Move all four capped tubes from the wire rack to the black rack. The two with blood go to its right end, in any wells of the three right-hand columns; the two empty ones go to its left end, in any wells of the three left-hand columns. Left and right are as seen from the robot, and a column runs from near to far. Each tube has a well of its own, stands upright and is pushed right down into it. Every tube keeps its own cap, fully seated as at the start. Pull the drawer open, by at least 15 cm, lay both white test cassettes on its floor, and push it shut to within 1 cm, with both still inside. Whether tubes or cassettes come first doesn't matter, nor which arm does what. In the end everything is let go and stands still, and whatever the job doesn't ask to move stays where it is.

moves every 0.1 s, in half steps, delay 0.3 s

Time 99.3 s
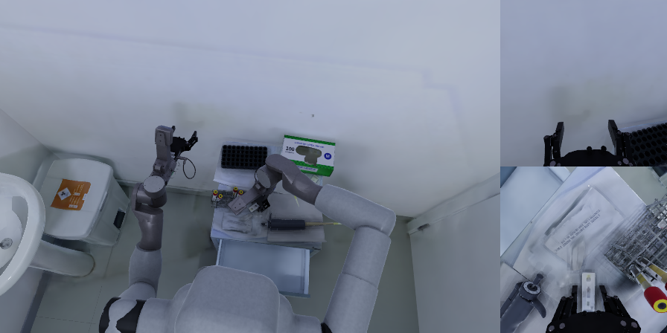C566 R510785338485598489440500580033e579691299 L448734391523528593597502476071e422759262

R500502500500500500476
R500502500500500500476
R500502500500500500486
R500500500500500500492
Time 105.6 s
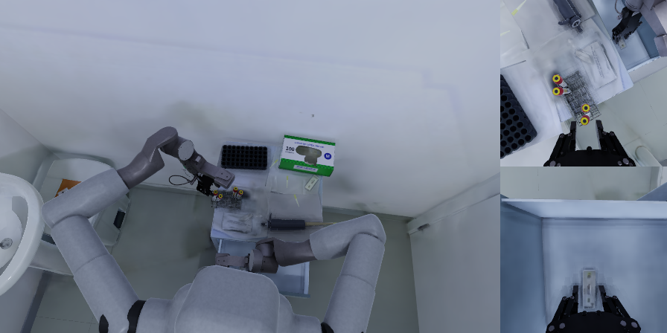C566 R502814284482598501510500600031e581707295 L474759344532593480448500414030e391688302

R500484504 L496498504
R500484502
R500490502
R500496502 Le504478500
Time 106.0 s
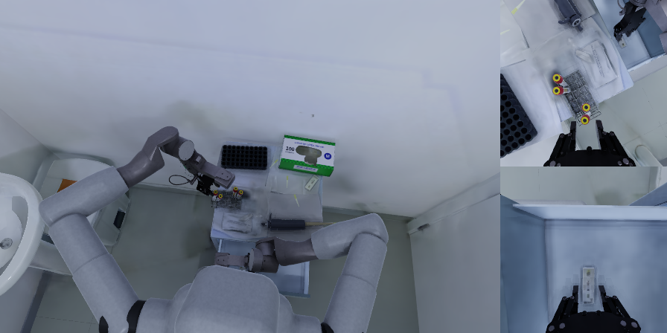C566 R502811285482598501510500600031e582705295 L474759344532593481448500414030e392685302

Le504478500
L498500502
hold
hold
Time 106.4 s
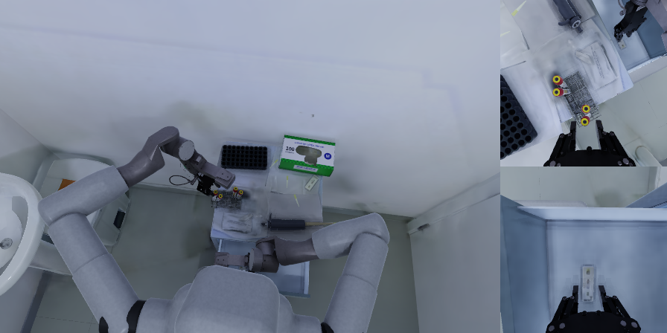C566 R502809285482598502510500600031e582705295 L474759344532593480448500414030e392683303

hold
hold
hold
hold
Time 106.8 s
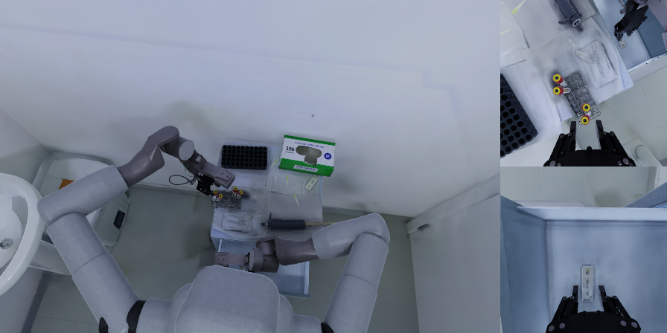C566 R502809285481598502510500600031e583705295 L474759344532593481449500414030e392682303

hold
R500470502 L500512500497504508500
R500442502 L500526498494506516500
R497428508 L500528500494504518500
R497426508 L498528500494502516500e544474522
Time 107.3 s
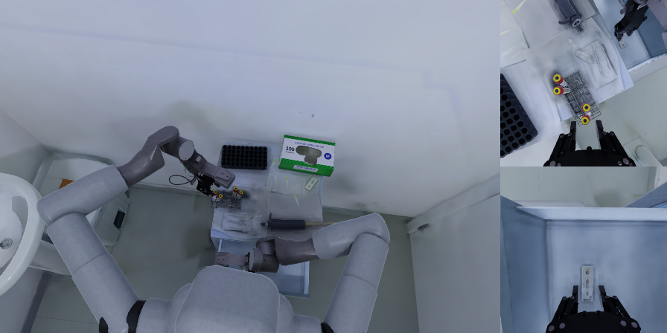C566 R502808285482598501510501599031e583704295 L474760344531593480448499415030e393682303

R497426508e506438505 L498526502494504516500e546468520
R497452508e495444508 L493514505499504512500
R503452514 L498508504499500506500
R507440509 L498508502499500506500
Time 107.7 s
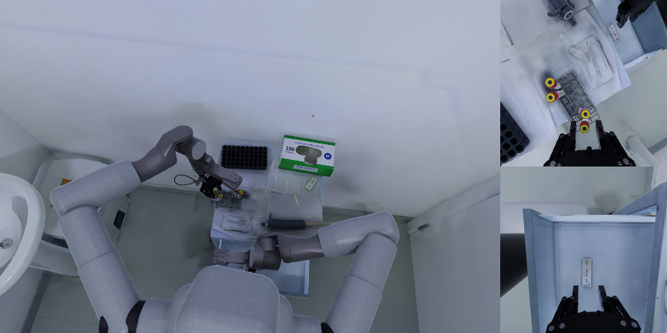C566 R502794285482598500510501599031e586697295 L474765343520595475446489417030e400680307

R505428515502498500500 L498510502497500508500e529472507
R503454512e498436496 L496508502e528466505
R512460523502496502500e503426488 L491502507504500504478
R527452533502490498500 L496498504502500500478
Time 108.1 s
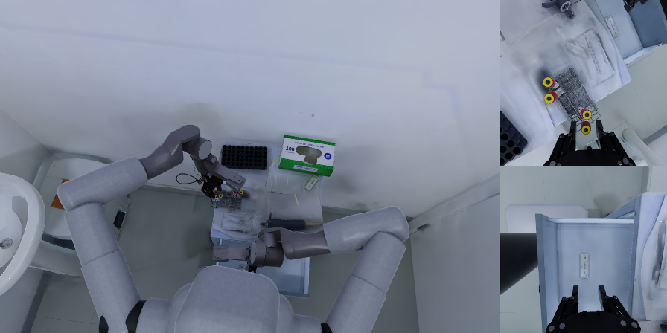C566 R503783286482598501510501600031e587686294 L475767343515595473445486418030e405677309

R524454539504494498500 L498498500500500500487
R528464543504492500500 L498500502500500500494e514478499
R535468550502488500500e519442466 L498500500500500500494e516474500
R543472558502490500500e516440463 L496500504502500502494
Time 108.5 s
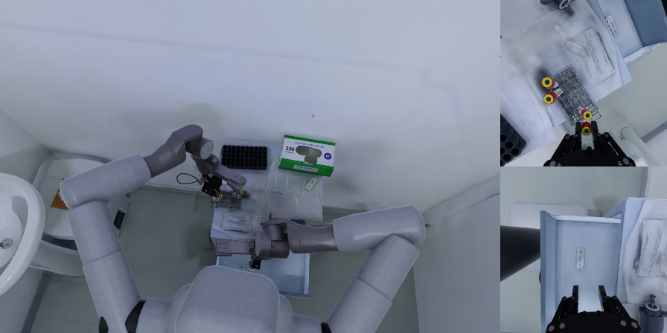C566 R506773290482598499505501600031e590673291 L474767343513596474445485418015e408673310

R548476565504490498500
R548478561504490498500 L506474501
R546478561502488498500 L510448503
R545480557502488500500 L515430509502490498490
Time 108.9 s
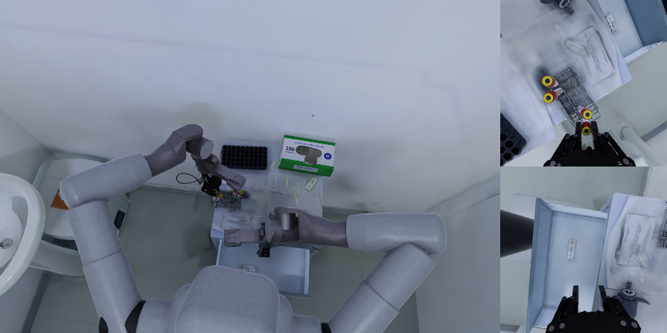C566 R513767298481598498495501600031e594664284 L474767344513596474445485418015e409670309

R545482557502490500500e522506482 L519426512504480496490e502450482
R531488537e521518490 L511450507504486496490e504456484
R526490539502494500500 L507472527506482499490
R536488546500488500500 L510482543504472496490
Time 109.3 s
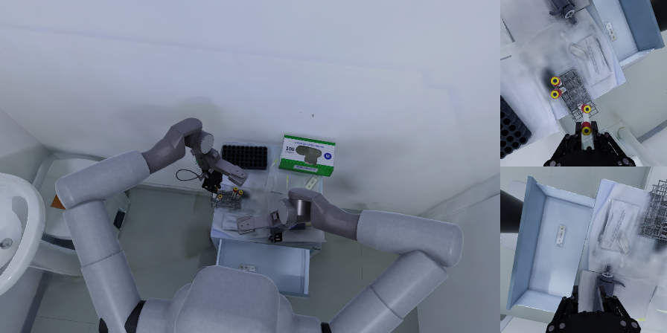C566 R522763309482598497485500599031e596658279 L476757344515595474450485415015e409666308

R547490559500488500500 L512488559507468495490
R548492561502488500500e514524499 L512496565507466495490
R549498559502488498500e516532504 L512504565504468496490
R543504556500488500500 L512506567504468496490
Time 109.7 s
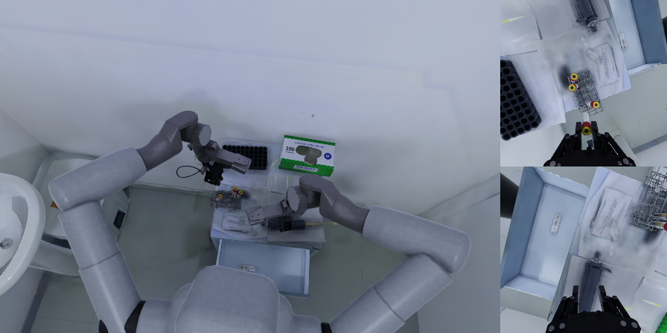C566 R528760317482598495477500597031e599660277 L478751350521596480464489407015e410662307

R545508557500488500500 L512506567505468494490
R547510557500488500500 L512506567505468494490
R547514555498488500511 L511506569505468494490
R547516555498488498511e492526521 L513506570507468495490
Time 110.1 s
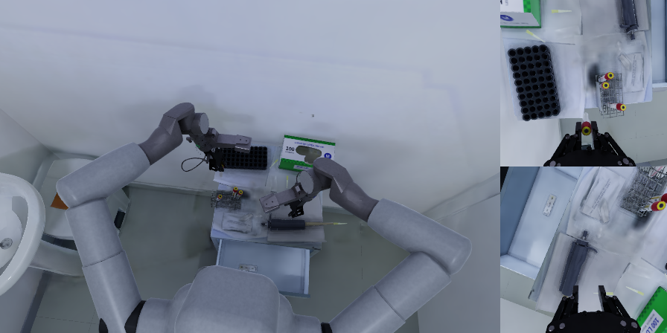C566 R538760329482598494467499594031e600664278 L480751364528595489487493401015e412665309

R547518555500488498506e490528523 L510506563506470497490
R543518554500488500500 L511506555504474496490
R545516555500488498500 L510506547504478496490
R545516555500486498500 L508506541504480498490
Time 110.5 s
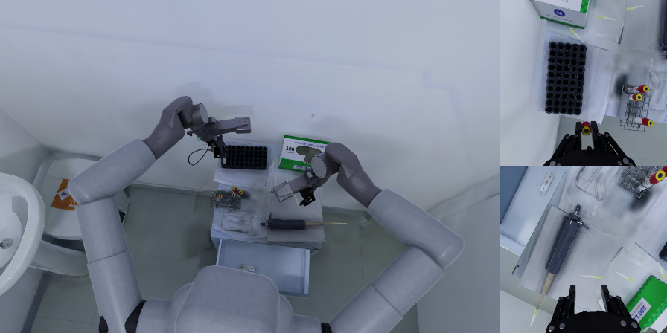C566 R547761340483598492457500590040e599667281 L482753377533595500510496401015e416669311

R541520550500486498500 L507508533502484498490
R538526546500488498500 L507512527502486498490
R529530533500490500500 L506512523504488498490
R522532524500492500500 L506510517504490498490
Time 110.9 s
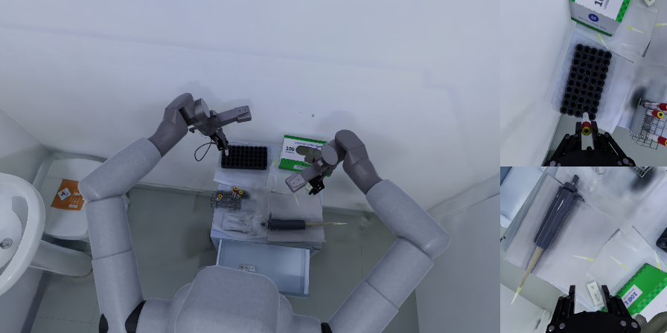C566 R556764351484598491448500585041e595672286 L484754386534594507525498403015e419673313

R513532515 L505508515502492498490
R505532511498496498500 L503508514502492498490
R504528504 L503508514502492500490
R504524502500496498500 L505508511502494500490
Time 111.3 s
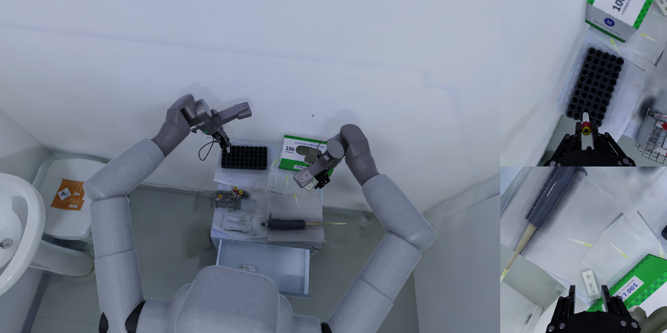C566 R561769357485598490442499581041e591677291 L485756390535593511533499406015e421676314

R504520502 L505508511502494498490
R504518500500496500500 L503510508502494498490
R502518500 L501506506
R502518498
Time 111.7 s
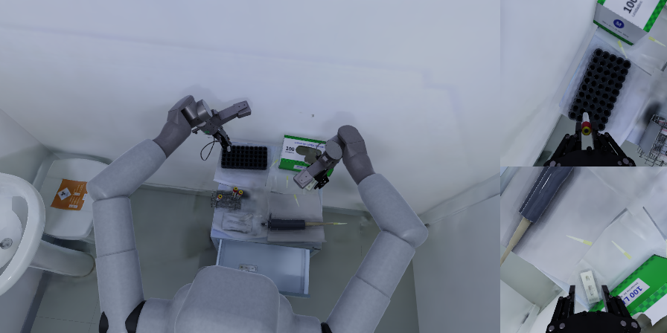C566 R562774358485598490440500580041e589680292 L485758392535593513538499408015e421678315

R500518498 L504498502
R502518498498496498500 L502498502
R502512498
R502506498 L502496502
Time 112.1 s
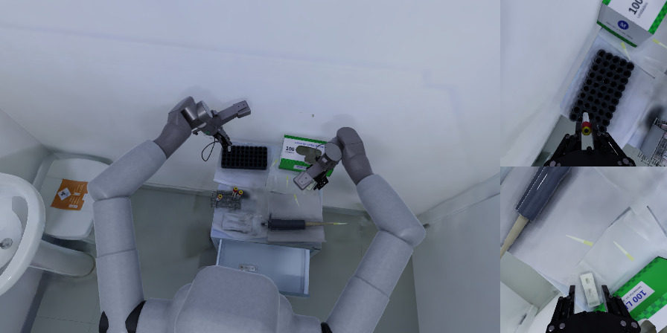C566 R562777358485598490439499579041e589681293 L485760393535593515540499408015e421679315

R502504500
R502504500
R504504498
R502502498
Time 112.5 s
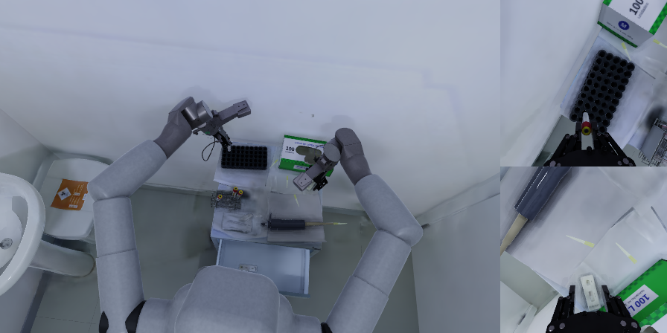C566 R562778358485598489438500578041e588682294 L485760393535593515540500408015e421678315

hold
hold
L500506504496500504490
L497512506493500505490
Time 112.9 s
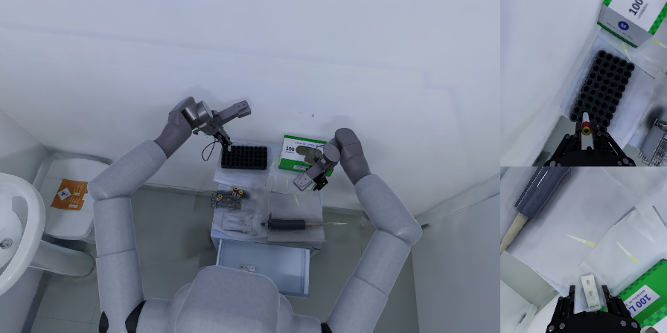C566 R562779358486598489438500578041e588682294 L485759393535593515540500408015e422678315

L495512508493500505490
L493516505495498506490
L495516506498498504490
L496516504
L496516504
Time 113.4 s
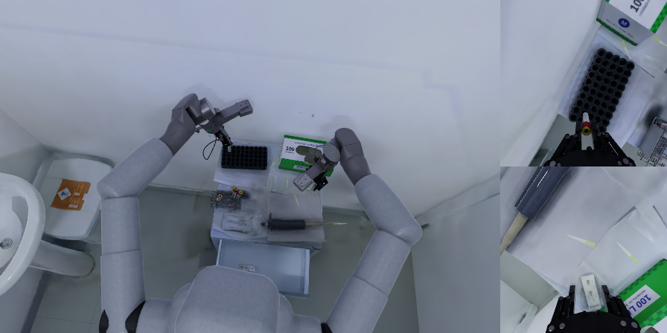C566 R562779358486598489438500578041e588682294 L485761394532594511540497408015e427679316

L496518500
L496518500
L498516500
L498516500
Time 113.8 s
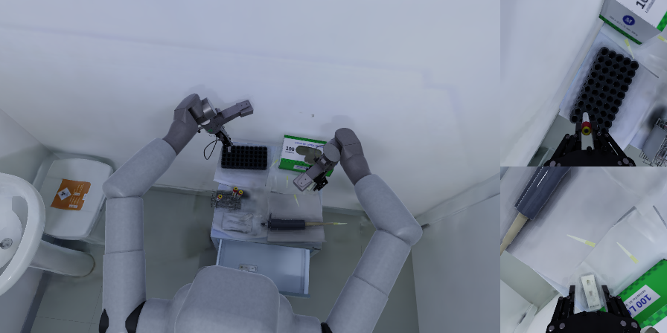C566 R562779358486598489438500578041e588682294 L485763394531594510540497408015e429681316

L498516500
L498516500
L498518500
L498514502
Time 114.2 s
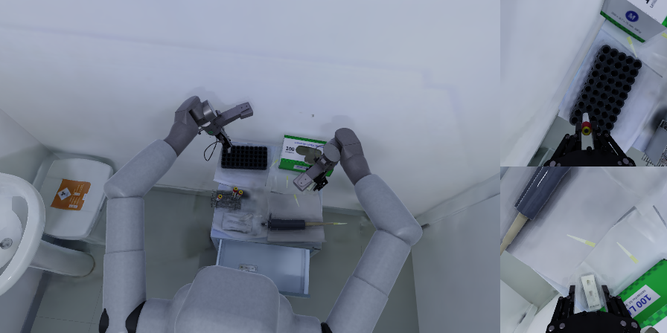C566 R562779358486598489438500578041e588682294 L485766394531595510540497408015e429682316

L498512500
L500500500
hold
hold
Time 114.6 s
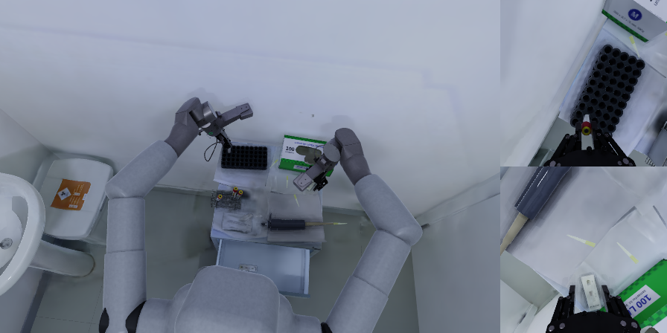C566 R562779358486598489438500578041e588682294 L485767395531594511540497408015e429683316

L496502502
L496502502
L498502502
hold
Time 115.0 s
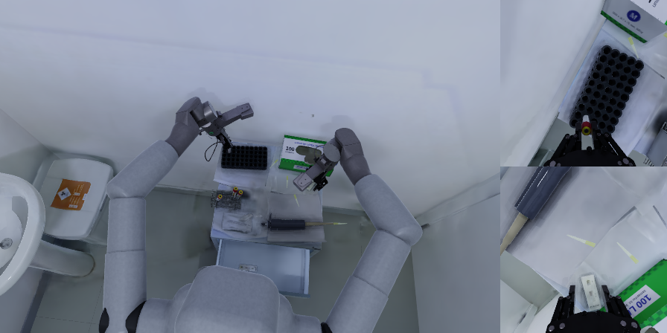C566 R562779358486598489438500578041e588682294 L486767395531594510540497408015e430683317

hold
hold
R498504500
R494510499
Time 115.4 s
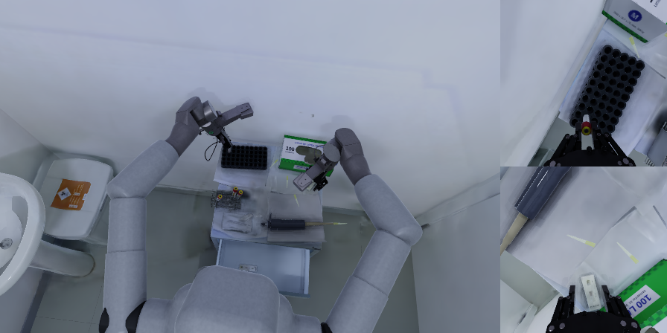C566 R562779358486598489438500578041e588683294 L485767395531594510540497408015e430684317

R494510499
R496510500
R498512502
R498510502
R500508502
R500510502
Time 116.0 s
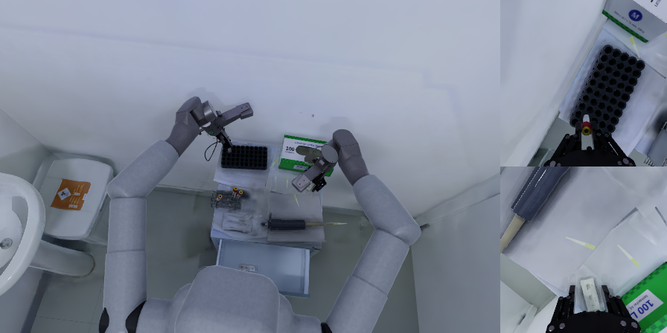C566 R561781358486598488438500578041e587683294 L485767395531594510540497409015e430684317

R502508500
R502508500
R502510502
R502512502
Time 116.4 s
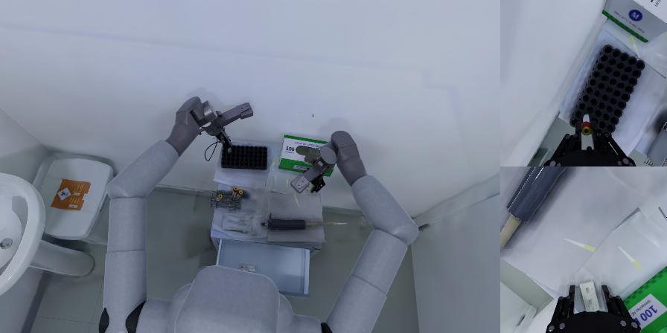C566 R560783358486598488437500578041e587684295 L485767395531594510540497409015e430684317

R502512502
R500500500
R500500500
hold
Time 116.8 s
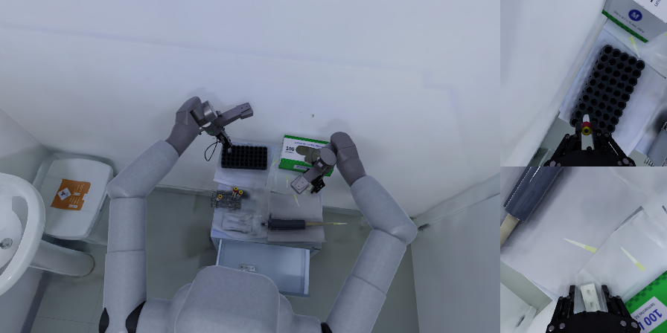C566 R561785358486598488438500578041e587685295 L485767395531594510540497409015e430684317

hold
R500502500500500500471
R500502500500500500471
R502500500500500500482
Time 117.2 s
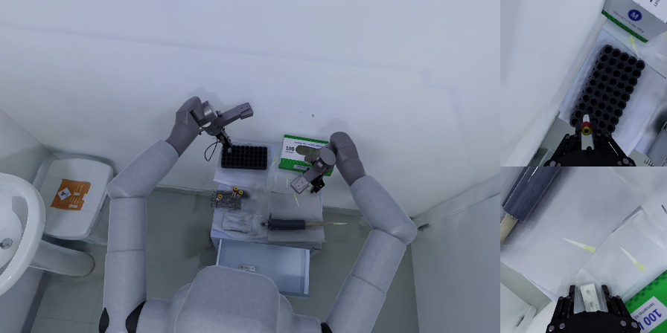C566 R560785358486598489438500578041e586685295 L485767395531594510540497409015e430684317

R502500500500500500489
R502500500500500500489
R502500500500500500489
R502488500
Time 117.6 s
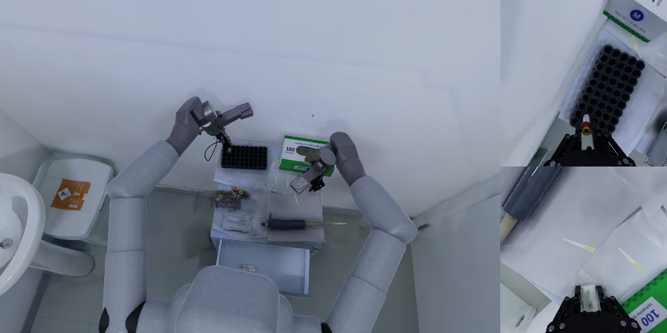C566 R560785358486598489438500578024e586685295 L485767395531594510540497409015e430684317

R502476500
R500458504
R499448506
R497464508
R497486506
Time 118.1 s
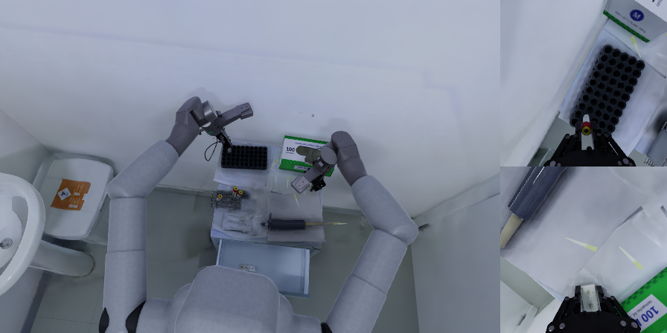C566 R561782357487598488437501578024e587684294 L485767395531594510540497409015e430684317

R498496502
R498496502
R498496502
R498496502
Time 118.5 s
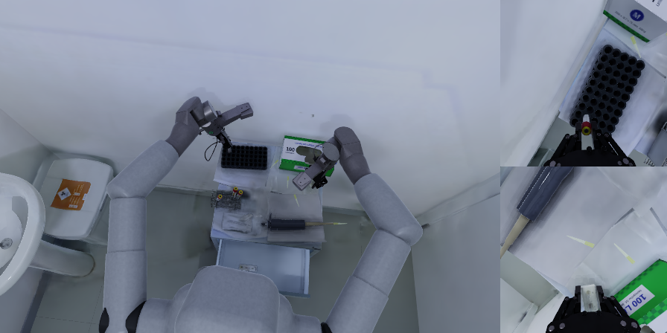C566 R561777358487598488437501578024e588682294 L485767395531594510540497409015e430684317

R498496502
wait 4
R497478488 L500500500502500500516
R494456475500502500490 L500500500502500500516
R486454462500510500490 L500498498500500498512
R477464452498516500490 L502496500
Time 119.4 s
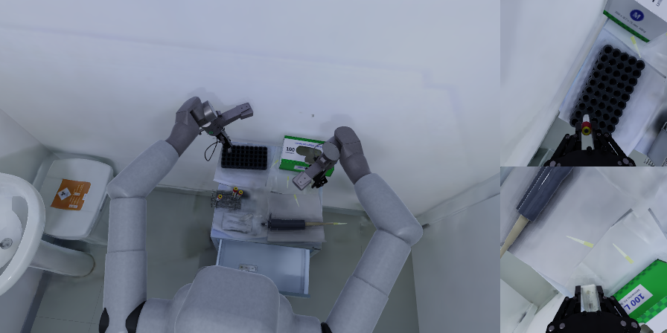C566 R561776358486598488437501578024e588681293 L485768395531595511540497409016e430684317

R471478441496520500490 L502472500502504500500
R469486441496524500490 L504448500504506502500
R468490439496524500490 L499442492508506505500
R468490439496524498490 L494450475508508505500
